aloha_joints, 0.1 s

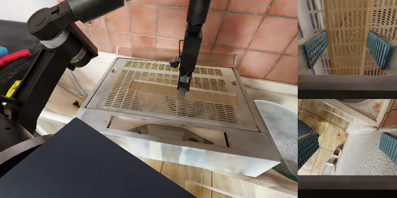R joints 52 -1 -107 101 123 -19, 355 -499 259, 30 -1 -95, 60 -77 20, 84. L joints -28 82 -54 68 -108 22, 473 130 186, 0 -2 -100, 94 33 -1, 57. Torso joints 162. Base. Head 32 47. Camera 100 31 528, 58 37 -72, 54 -84 0
[-0.485, 1.425, -0.937, 1.193, -1.889, 0.378, 0.68, 0.915, -0.010, -1.871, 1.760, 2.149, -0.339, 1.00, 0.162, 0.000, 0.000, 0.000, 0.565, 0.813]

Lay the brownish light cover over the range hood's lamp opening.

[-0.536, 1.366, -1.113, 1.116, -1.865, 0.240, 0.62, 0.915, -0.010, -1.871, 1.760, 2.149, -0.339, 1.00, 0.162, 0.000, 0.000, 0.000, 0.564, 0.813]
